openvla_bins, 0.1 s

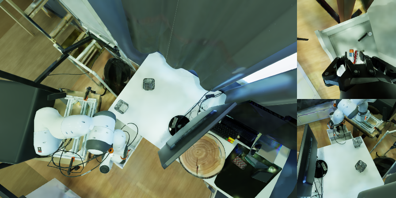R -342 482 1207, -11 -2 99, 80 -60 8, 53. Camera 1143, 0 -16 -99

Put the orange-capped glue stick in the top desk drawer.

128 128 128 128 128 128 150
